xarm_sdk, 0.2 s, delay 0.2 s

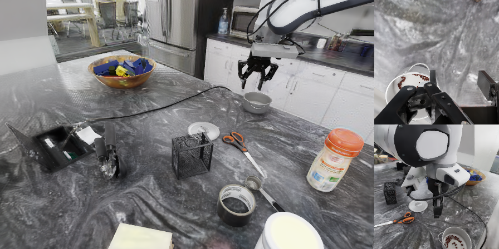R 562 -168 148, 4 0 -100, 85 53 3, 58. Camera 385 581 473, 42 -70 -58, -84 -54 4
arm.set_servo_cartesian([562.1, -167.6, 147.9, 178.1, 1.3, 121.7])
arm.set_gripper_position(555)

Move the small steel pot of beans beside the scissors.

arm.set_servo_cartesian([587.4, -224.5, 132.3, 181.6, 0.1, 113.1])
arm.set_gripper_position(493)
